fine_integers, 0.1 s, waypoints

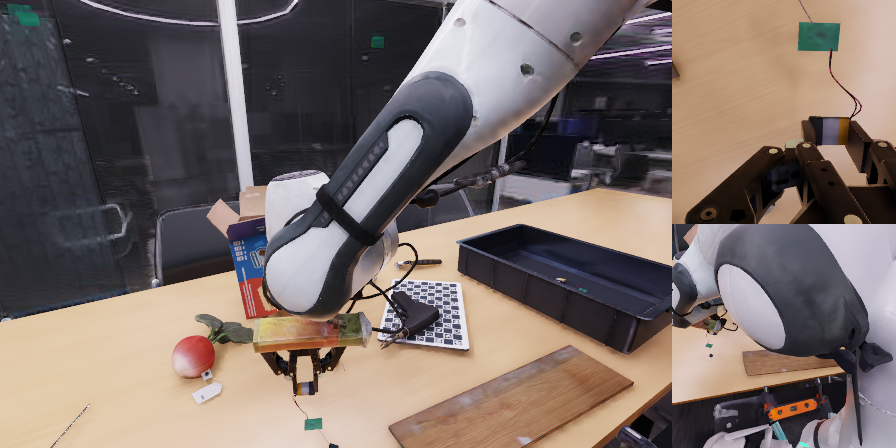R 504 324 85, 0 2 -100, 41 91 2, 30. Camera 106 480 506, 83 -46 -32, -49 -87 -2
50361,32431,8535,-6536,-30657,-292,2966

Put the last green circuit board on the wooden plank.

50203,31648,9047,-6401,-30716,94,17
